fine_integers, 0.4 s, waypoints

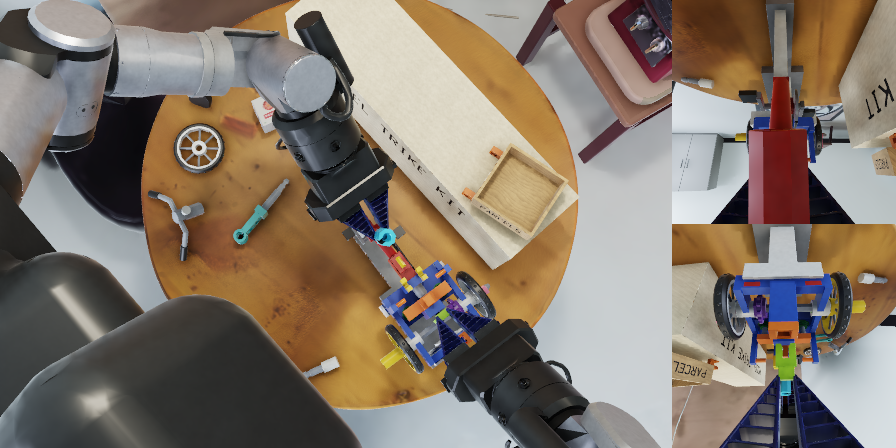R 309 -88 201, 7 64 -77, -100 10 -1, 15. L 326 56 166, -7 -66 -75, 100 -10 0, 13. Camera 166 -33 1312, 11 12 -99, 74 -67 0
30872,-8780,20134,-17196,18841,6109,1503,32574,5635,16600,18960,17163,-7235,1290

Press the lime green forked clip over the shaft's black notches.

31038,-8552,19876,-17144,18865,6119,0,32553,5652,16563,18970,17167,-7217,0
